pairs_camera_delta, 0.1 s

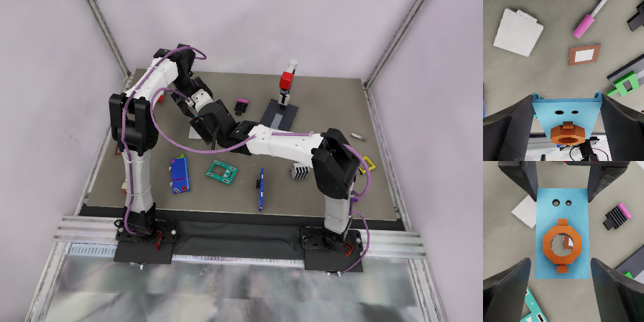R -96 -125 867, -37 -45 81, 80 -60 3, 67. L -148 -190 950, 20 33 92, 80 -60 4, 73. Camera 869, 2 -49 -87

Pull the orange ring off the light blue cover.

R: grip=-1 | L: position x=-1 y=+4 z=+7 rotation rx=-1.0 ry=-0.3 rz=+0.2 grip=-14
